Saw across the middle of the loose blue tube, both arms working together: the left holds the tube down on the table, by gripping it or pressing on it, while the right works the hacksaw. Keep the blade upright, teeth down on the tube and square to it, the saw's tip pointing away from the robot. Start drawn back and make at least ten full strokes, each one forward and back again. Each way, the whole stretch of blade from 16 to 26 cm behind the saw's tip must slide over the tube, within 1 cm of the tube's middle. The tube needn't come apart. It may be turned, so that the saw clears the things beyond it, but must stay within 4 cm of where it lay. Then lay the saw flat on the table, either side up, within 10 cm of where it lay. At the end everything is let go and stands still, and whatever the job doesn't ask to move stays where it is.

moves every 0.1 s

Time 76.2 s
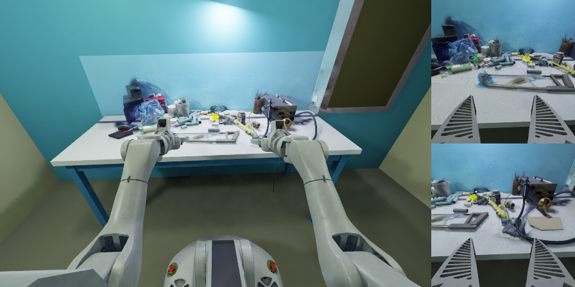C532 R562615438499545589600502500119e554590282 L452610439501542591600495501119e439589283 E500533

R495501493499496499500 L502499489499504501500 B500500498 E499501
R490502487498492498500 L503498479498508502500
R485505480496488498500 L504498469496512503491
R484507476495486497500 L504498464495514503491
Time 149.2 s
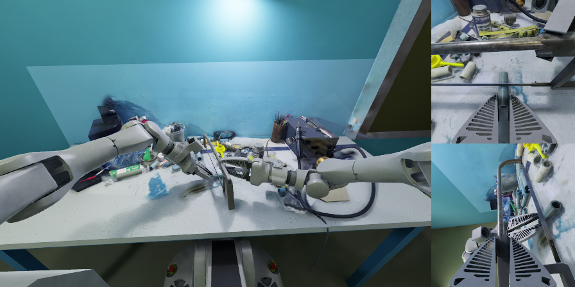C533 R503615385406502535497599488026e607562298 L493643396564575519530498405021e409550307 E500533

R506504482 L499502500
R507503477 L499502500
R509503473 L499502500
R510504471499499500490 L499502500
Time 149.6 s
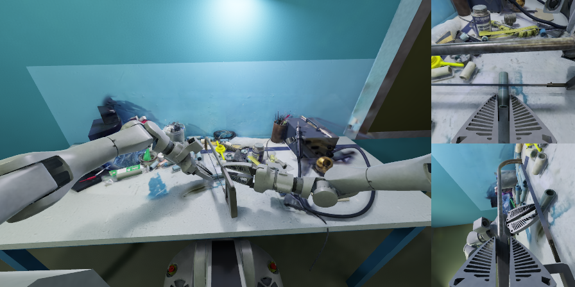C533 R505615376406501535496599488026e613560293 L493643396564575518530498405021e409550307 E500533

R510503469 L499502500
R510501467 L499502500
R510500468 L499502500
R510499471 L499502500
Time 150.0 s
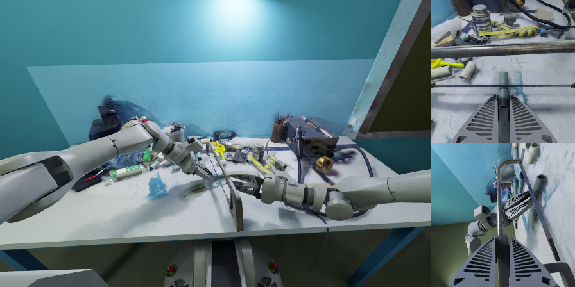C533 R508615363406501534496599487027e620557285 L493643396564575518530498405021e409550307 E500533

R509499474 L499502500
R508500476 L499502500
R506501480 L499502500
R505502483 L499502500
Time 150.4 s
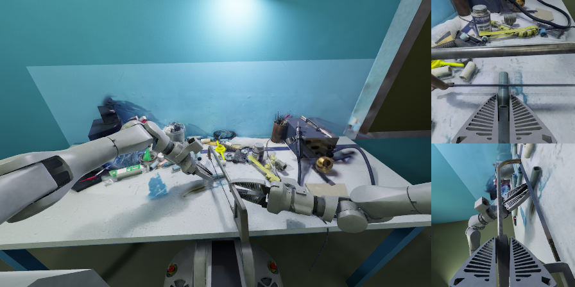C533 R511615355406502534497599487027e624555279 L493643396564575518530498405021e409550307 E500533

R503503488 L499502500
R502502491 L499502500
R500501496 L499502500
R499501500 L499502500
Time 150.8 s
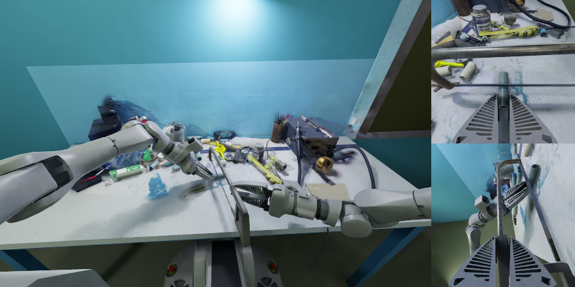C533 R512615353406501535497599487027e625555277 L493643396564575518530498405021e409550307 E500533

R497500507 L499502500
R496499513 L499502500
R494498521 L499502500
R493498525 L499502500
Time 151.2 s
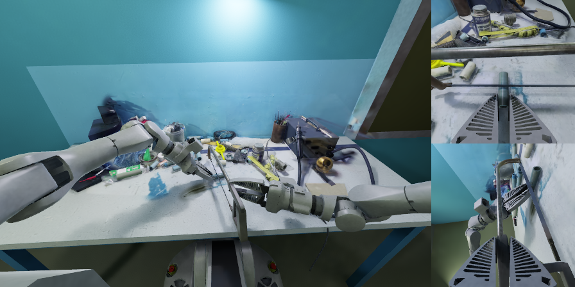C533 R510615358406502534497599487027e623556281 L493643396564575518530498405021e409550307 E500533

R492497528 L499502500
R492498530 L499502500
R491498532 L499502500
R491498533 L499502500
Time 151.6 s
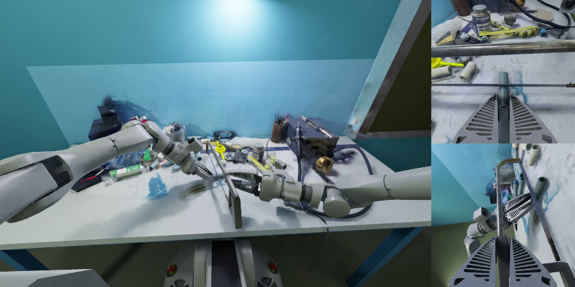C533 R507615369406502535497599486027e618558288 L493643396564575518530498405021e409550307 E500533

R491498532 L499502500
R491500530 L499502500
R494500520 L499502500
R495501516 L499502500
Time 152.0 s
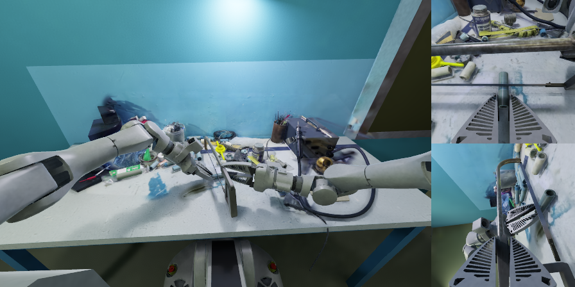C533 R504615379406502534497599487027e611561295 L493643396564575519530498405021e409550307 E500533

R496501515 L499502500
R496500515 L499502500
R497500510 L499502500
R497499508 L499502500
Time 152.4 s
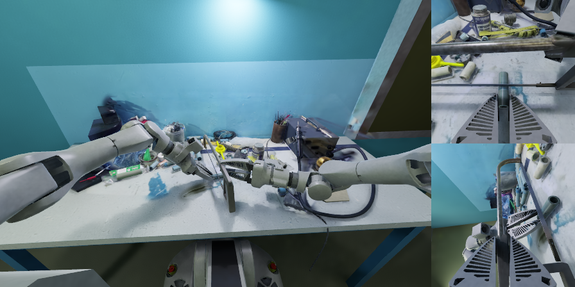C533 R503615383406502534497599487027e607562298 L493643396564575519530498405021e409550307 E500533

R498500508 L499502500
R498500508 L499502500
R499499508 L499502500
R499499507 L499502500
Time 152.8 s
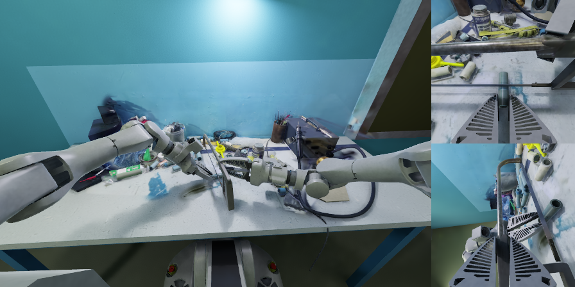C533 R502615386406502534497599487026e605563300 L493643396564575519530498405021e409550307 E500533

R499499507 L499502500
R499499507 L499502500
R500499505 L499502500
R500501503 L499502500
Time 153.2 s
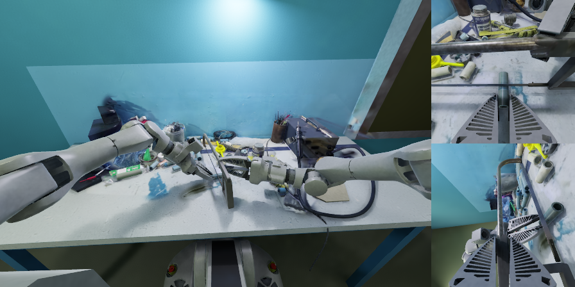C533 R502615387406502534497599487026e603563301 L493643396564575519530498405021e409550307 E500533

L499502500
L499502500
R500500500 L499502500
L499502500
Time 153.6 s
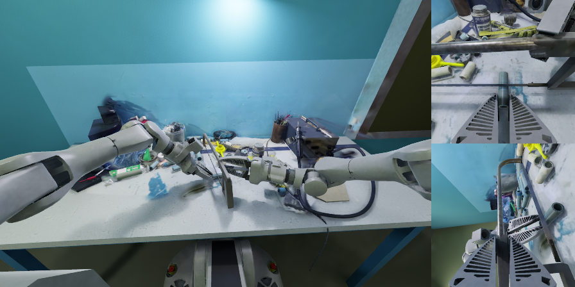C533 R502615387406502534497599487026e603564301 L493643396564575519530498405021e409550307 E500533

L499502500
L499502500
L499502500
L499502500
L499502500
L499502500
L499502500
L499502500
L499502500
L499502500
R501500499 L499502500
R502501497 L499502500
R504503491 L499502500
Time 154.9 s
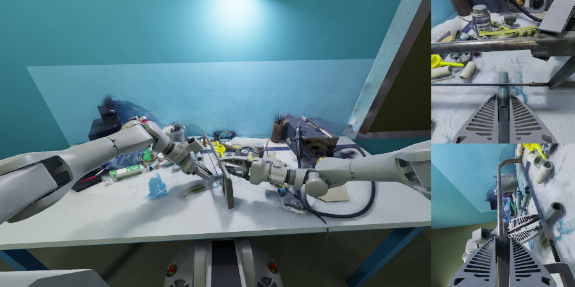C533 R502615387406501535497599487026e605563300 L493643396564575519530498405021e409550307 E500533

R505504486 L499502500
R506504480 L499502500
R507504476 L499502500
R509505472499499500490 L499502500
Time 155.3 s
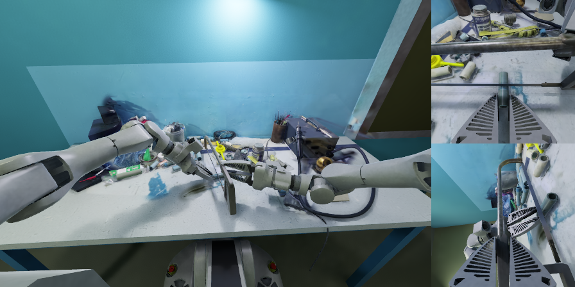C533 R504615379406500535496599487026e610561295 L493643396564575519530498405021e409550307 E500533

R510505470 L499502500
R510504468 L499502500
R510503467 L499502500
R510503467 L499502500
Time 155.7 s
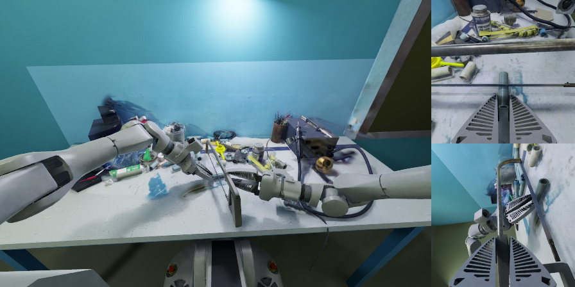C533 R508615367406500534496599487026e618559288 L493643396564575518530498405021e409550307 E500533

R509502469 L499502500
R508500472 L499502500
R507501474 L499502500
R506502478 L499502500
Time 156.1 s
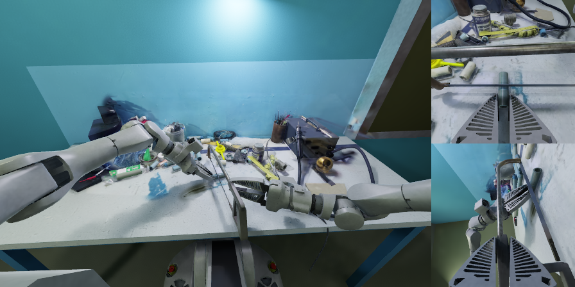C533 R511615357406501534496599487027e623556281 L493643396564575518530498405021e409550307 E500533

R505503482 L499502500
R503503486 L499502500
R502504489 L499502500
R500504495 L499502500
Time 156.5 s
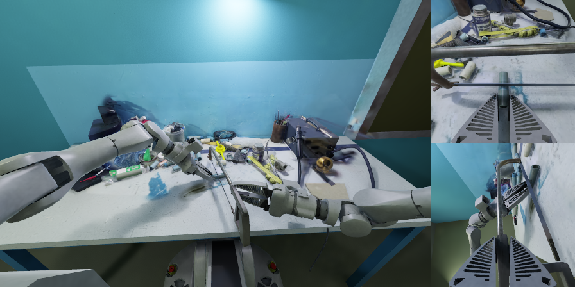C533 R512616353406501534496599487027e625555278 L493643396564575518530498405021e409550307 E500533

R498503500 L499502500
R496502506 L499502500
R495499512 L499502500
R494500518 L499502500
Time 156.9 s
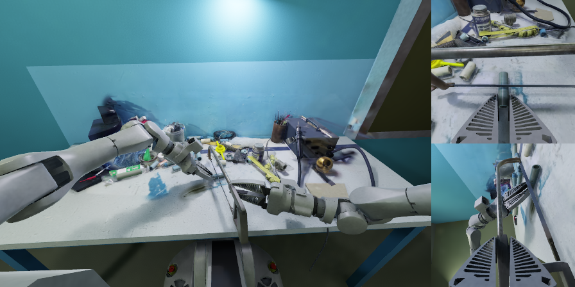C533 R510616356406501534496599487027e623556280 L493643396564575518530498405021e409550307 E500533

R494500523 L499502500
R493501527 L499502500
R491500529 L499502500
R490501531 L499502500
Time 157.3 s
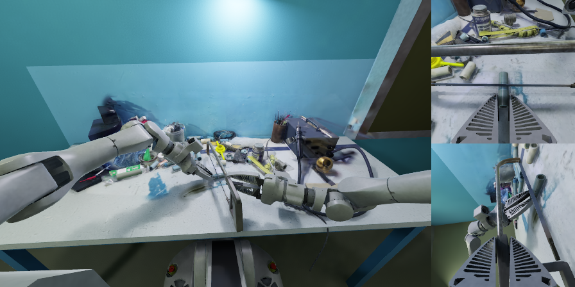C533 R508616366406501534496599487027e618558287 L493643396564575518530498405021e409550307 E500533

R490501532 L499502500
R491501531 L499502500
R491501529 L499502500
R491502527 L499502500
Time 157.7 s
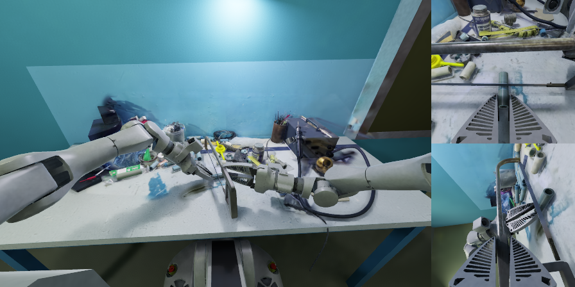C533 R505616379406501534496599487027e611561295 L493643396564575519530498405021e409550307 E500533

R492501525 L499502500
R493501520 L499502500
R494502516 L499502500
R496501511 L499502500
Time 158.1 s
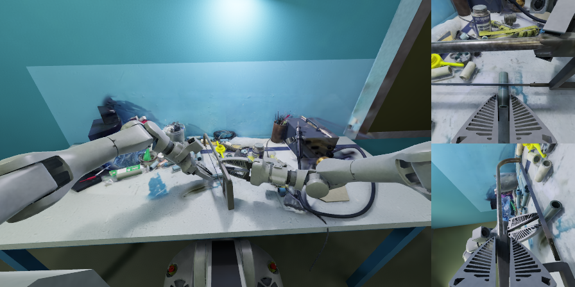C533 R502616386406501534496599487027e604564300 L493643396564575519530498405021e409550307 E500533

R498501507 L499502500
R500500501 L499502500
R501500497 L499502500
R503501491 L499502500
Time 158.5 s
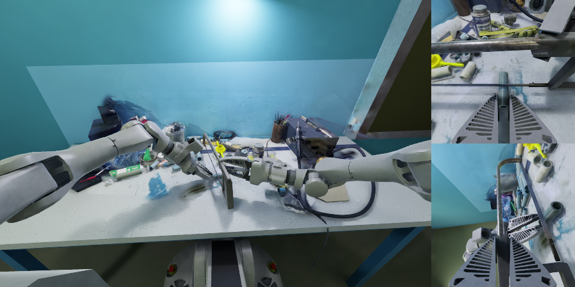C533 R502615386406501534496599487027e604564300 L493643396564575519530498405021e409550307 E500533

R505503487 L499502500
R507504481 L499502500
R507505477 L499502500
R508506473 L499502500
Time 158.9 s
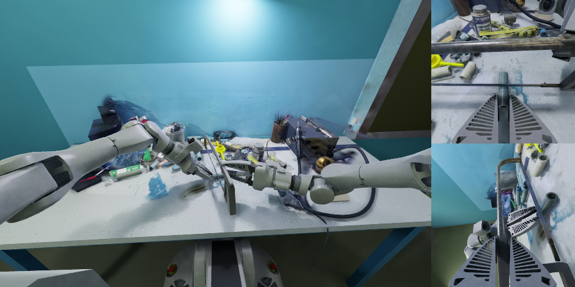C533 R504616379406500534495599487026e610562295 L493643396564575519530498405021e409550307 E500533

R509505470 L499502500
R510504467 L499502500
R510505467 L499502500
R510505468 L499502500
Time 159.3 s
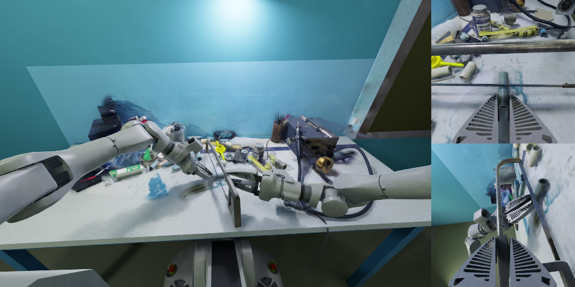C533 R508616367406500534496599487027e617559288 L493643396564575519530498405021e409550307 E500533

R510505469 L499502500
R509503471 L499502500
R507503473 L499502500
R506502477 L499502500
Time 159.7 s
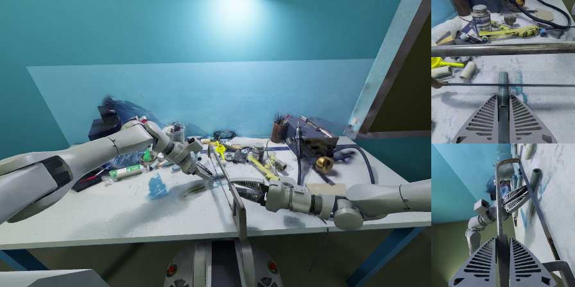C533 R511616357406501534496599487027e622556281 L493643396564575518530498405021e409550307 E500533

R505503480 L499502500
R503504486 L499502500
R501505490 L499502500
R500504495 L499502500
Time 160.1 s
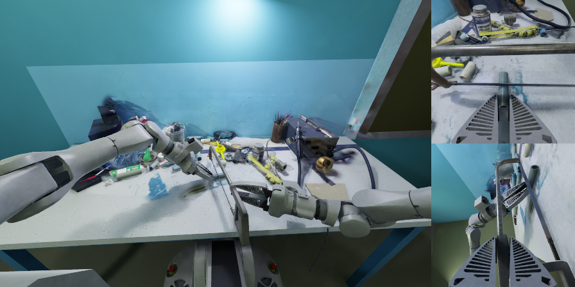C533 R512616353406501534496599488027e624556278 L493643396564575518530498405021e409550307 E500533

R499504498 L499502500
R497502505 L499502500
R495500511 L499502500
R494499518 L499502500
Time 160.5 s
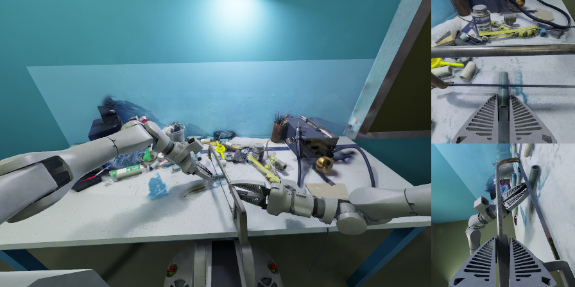C533 R511616356406501534496599487027e623556280 L493643396564575518530498405021e409550307 E500533

R493499523 L499502500
R492500527 L499502500
R491500529 L499502500
R491500531 L499502500
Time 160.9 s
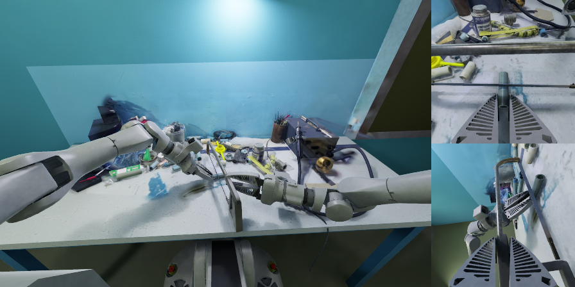C533 R508616366406501534496599487027e618558287 L493643396564575519530498405021e409550307 E500533

R490500531500499499490 L499502500
R490499531 L499502500
R491499528 L499502500
R494500518 L499502500
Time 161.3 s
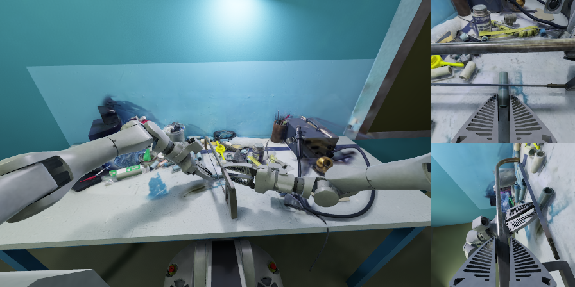C533 R505616377406502534497599487027e611561295 L493643396564575519530498405021e409550307 E500533

R495502515 L499502500
R496503515 L499502500
R496503514 L499502500
R497502509 L499502500
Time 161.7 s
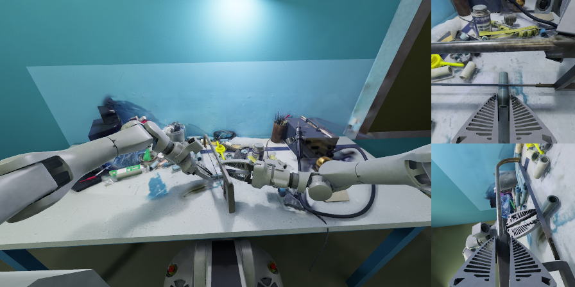C533 R503616383406501533497599487027e607563298 L493643396564575519530498405021e409550307 E500533

R497502507 L499502500
R498501507 L499502500
R498501507 L499502500
R498501506 L499502500
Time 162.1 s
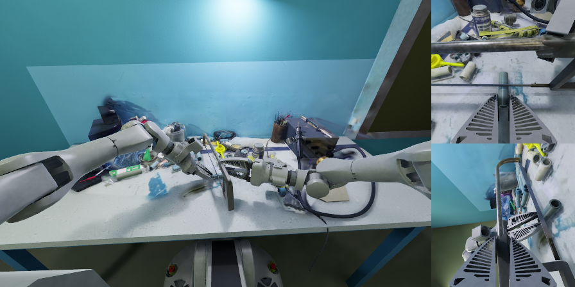C533 R502616385406502533497599487027e604563300 L493643396564575519530498405021e409550307 E500533

R498501505 L499502500
R499503505 L499502500
R499503506 L499502500
R499503504 L499502500
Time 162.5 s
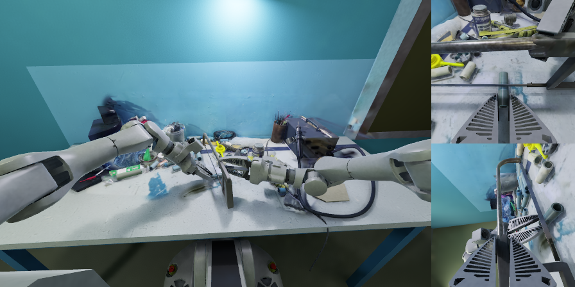C533 R502616388406501533497599487027e602564301 L493643396564575519530498405021e409550307 E500533

R500502501 L499502500
L499502500
R500502499 L499502500
R500500500 L499502500
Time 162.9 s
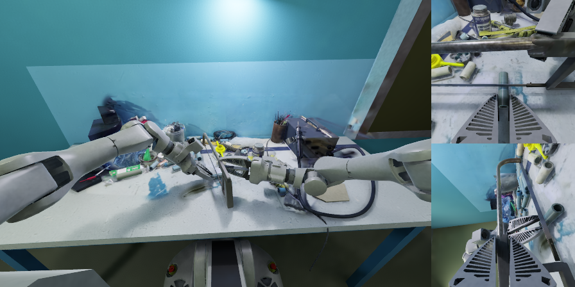C533 R502616388406501534497599487027e602564301 L493643396564575519530498405021e409550307 E500533

L499502500
L499502500
L499502500
L499502500
L499502500
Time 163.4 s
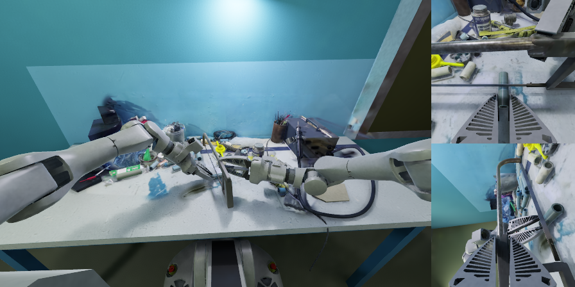C533 R502616388406502533497599487027e602564301 L493643396564575519530498405021e409550307 E500533

L499502500
L499502500
L499502500
L499502500
L499502500
L499502500
R501500497 L499502500
R503501493 L499502500
R504502490 L499502500
R505504487 L499502500
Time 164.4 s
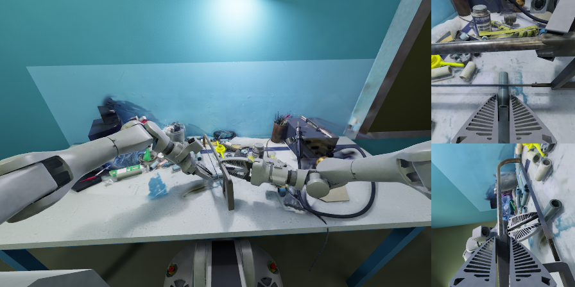C533 R503615385406501533496599487026e605563299 L493643396564575519530498405021e409550307 E500533

R506504482 L499502500
R507503478 L499502500
R509502474 L499502500
R510501472 L499502500
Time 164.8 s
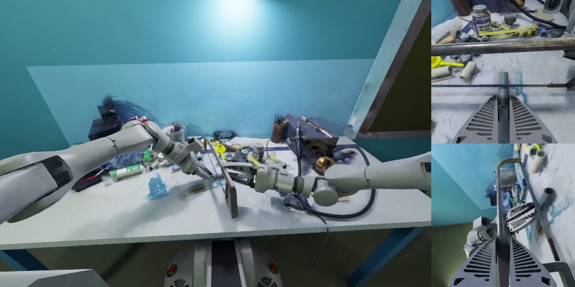C533 R505615375406501533496599487026e612560294 L493643396564575519530498405021e409550307 E500533

R510502470 L499502500
R510501470 L499502500
R509502470 L499502500
R509502471 L499502500
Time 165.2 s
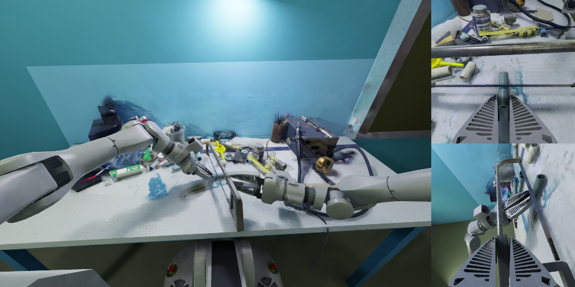C533 R509616363406501533497599487027e620557286 L493643396564575519530498405021e409550307 E500533

R508502474 L499502500
R508501476 L499502500
R506502479 L499502500
R505502482 L499502500
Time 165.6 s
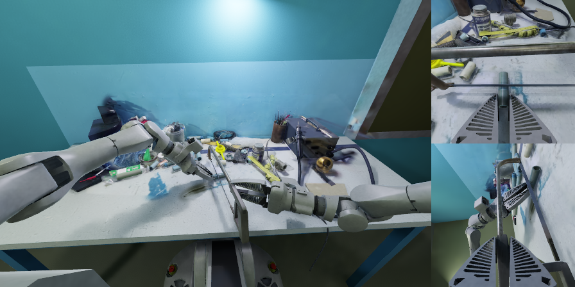C533 R511615354406502533497599487027e624555279 L493643396564575519530498405021e409550307 E500533

R503502488 L499502500
R502502491 L499502500
R500500495 L499502500
R500497497 L499502500
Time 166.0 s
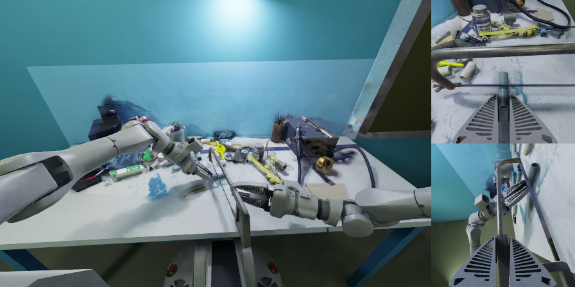C533 R512615352406502533497599487027e625554277 L493643396564575518530498405021e409550307 E500533

R500488499 L499502500
R500478501 L499502500
R500481502 L499502500
R501492503 L499502500
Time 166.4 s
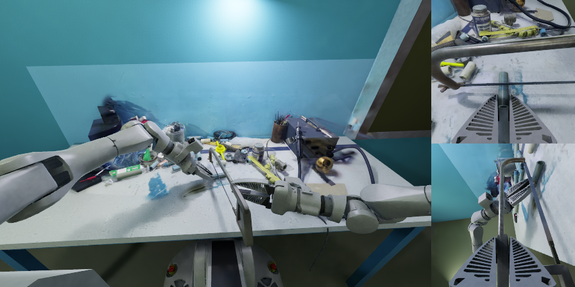C533 R512611351406503533498599486026e627552275 L493643396564575518530498405021e409550307 E500533

R500499503 L499502500
R500501503 L499502500
R500500500500500500490 L499502500
R500500500 L499502500
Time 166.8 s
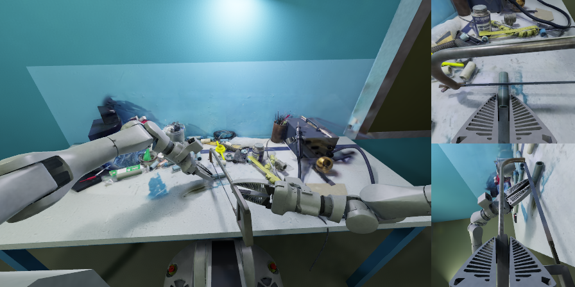C533 R512611351406503533498599486026e627552275 L493643396564575518530498405021e409550307 E500533

L499502500
L499502500
L499502500
L499502500
L499502500
L499502500
L499502500
L499502500
L499502500
L499502500
R500495501 L499500500
R500490500 L499499500
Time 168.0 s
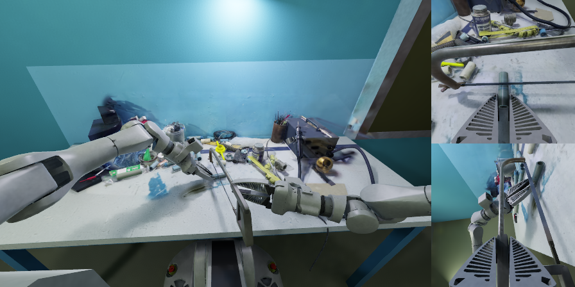C533 R512610351406503533498599486025e627551274 L493643396564575518530498405021e409550307 E500533

R500489501 L499498500500500500514
R500490502 L498497500500500500513
R500491502 L499496501500500500533
R500491502 L500495501501500500524
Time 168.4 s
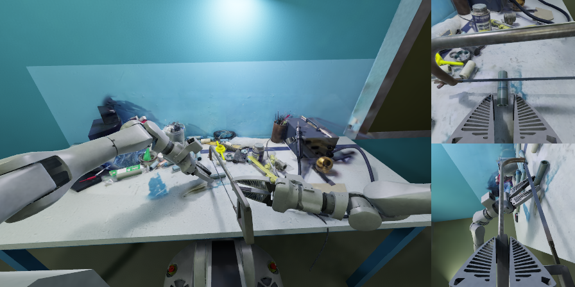C533 R512607350406503533498599487025e628550273 L492643396563575518530498405046e408550306 E500533

R500491502503498498490 L495485499501500500512
R500490502506495495490 L488477498
R499490501508493494490 L484470494
R500490503509493494490 L482467492
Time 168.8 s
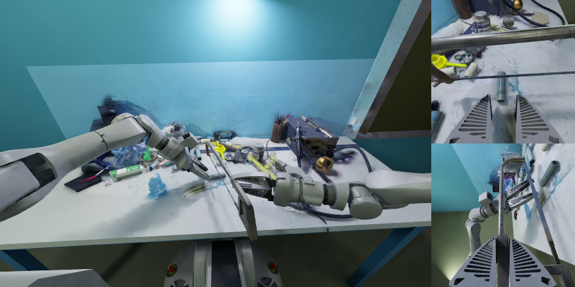C533 R512604350404506526505600495025e628548274 L488635393563575518530498405052e403547303 E500533

R500491503509494494490e500488511 L481466490
R500493503505496496490e500489508 L488477494
R499490506507496496490 L489478492500500502500
R499492504508494495490 L487472486499501504500
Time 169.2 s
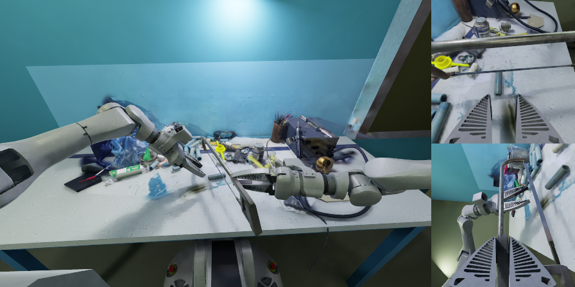C533 R512603350403510520512599505025e628545277 L482627388562577518530498405052e397542299 E500533

R499493503509493494490 L484466485499501504500
R499494504505496496490 L490476492
R499494504505496496490 L491478490500500503500
R499497503507495494490 L490474482499500504500
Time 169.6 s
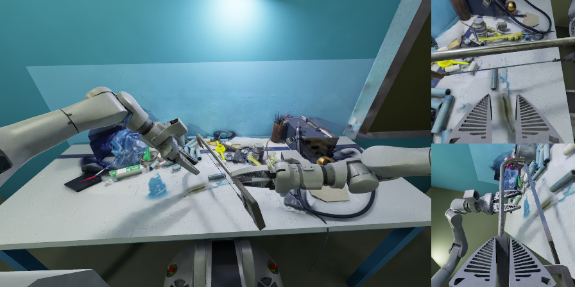C533 R512601351402515514517597515025e627543280 L478618382557580516529498404052e393536296 E500533

R499495505509494494490 L487468480500501505500
R499496504506496496490e498491510 L491478488500501503500
R499496504506496496490e498490510 L492478487500500503500
R499496506508494495490 L491475481500500504500
